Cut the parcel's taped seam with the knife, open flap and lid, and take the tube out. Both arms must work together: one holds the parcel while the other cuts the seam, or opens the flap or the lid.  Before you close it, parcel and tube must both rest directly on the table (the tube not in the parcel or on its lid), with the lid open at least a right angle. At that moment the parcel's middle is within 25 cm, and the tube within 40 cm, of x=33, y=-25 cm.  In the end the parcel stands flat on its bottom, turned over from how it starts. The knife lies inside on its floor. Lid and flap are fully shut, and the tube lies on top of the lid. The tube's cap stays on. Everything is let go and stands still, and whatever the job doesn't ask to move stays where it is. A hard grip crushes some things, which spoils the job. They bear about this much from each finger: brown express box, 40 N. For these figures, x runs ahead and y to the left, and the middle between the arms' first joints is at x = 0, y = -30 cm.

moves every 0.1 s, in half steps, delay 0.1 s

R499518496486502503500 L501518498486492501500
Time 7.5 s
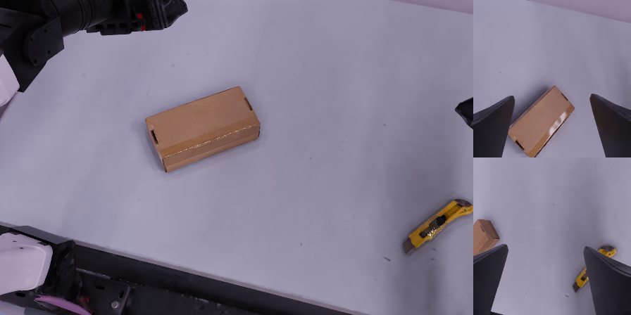C559 R584626341499553585585545473087 L473613381546537581587463468088

R498534492473506509500 L503538497472484503500
R497550488460508512494 L507554494460478506492
R499546486458510513494 L509554494454474505492
R499534488460512512492 L504546493455470503490
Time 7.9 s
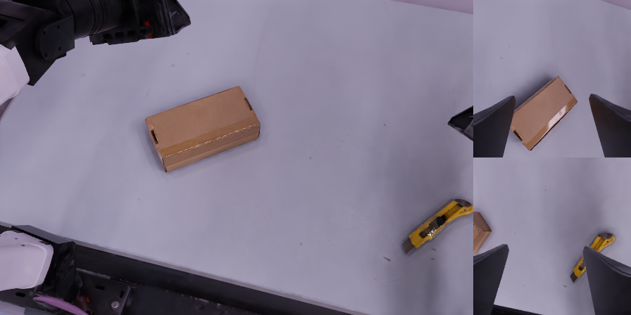C559 R584634340498565576583543465084 L474620380540550577590462478084

R499532486460514512500 L502544493455468503495
R499534486457514511495 L502548491453466503493
R498538484455514511500 L501550489454466505500
R498540482455514511495 L503550487452466506493
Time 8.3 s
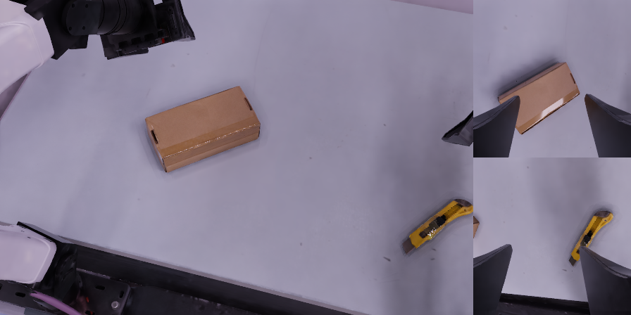C559 R583642338497580560578540452077 L475629380529568568593462498075

R498540482455514511500 L502550485452468506500
R497540480455514511494 L502550485452468506493
R498538482455512511500 L502550483454468505500
R499538480455512511494 L503550481452468506493
